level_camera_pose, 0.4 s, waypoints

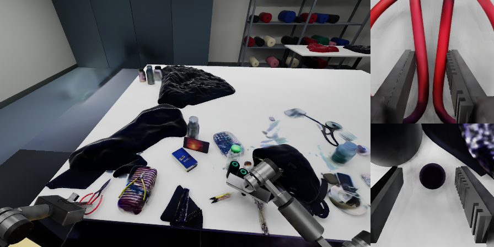R 286 726 414, 25 88 40, 84 1 -54, 36. L -442 733 352, 21 83 52, 93 0 -37, 21. Base. Camera 763, 0 61 79, 100 0 0
R572682353525588540584501446036 L390683338521583552593500463021 B500500500

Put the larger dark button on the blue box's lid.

R572682353525588540585500447035 L390683338521583552593500463000
